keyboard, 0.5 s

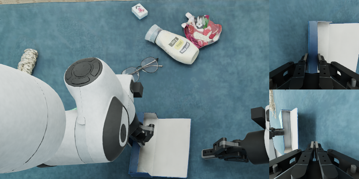R 187 841 250, -75 66 8, 65 75 -7, 1. L 2 826 278, 27 96 -5, 95 -28 -13, 20. Camera 885, 0 89 45, 100 0 0

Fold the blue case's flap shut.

R> x1 L> a1 r1 x20
